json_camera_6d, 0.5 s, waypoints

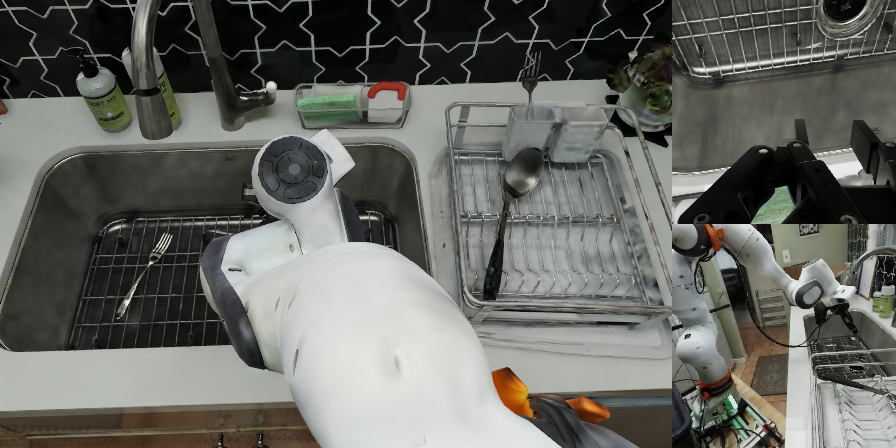R -79 -36 853, -11 5 99, -99 -10 -10, 38. Camera 778, -2 -53 -85
{"arm": {"position": [-0.079, -0.036, 0.853], "rotation": [-0.097, 0.993, -0.064, -0.990, -0.103, -0.099], "gripper": 0.038}}

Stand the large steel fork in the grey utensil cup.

{"arm": {"position": [-0.253, 0.030, 0.932], "rotation": [-0.250, 0.917, -0.310, -0.964, -0.265, -0.007], "gripper": 0.038}}
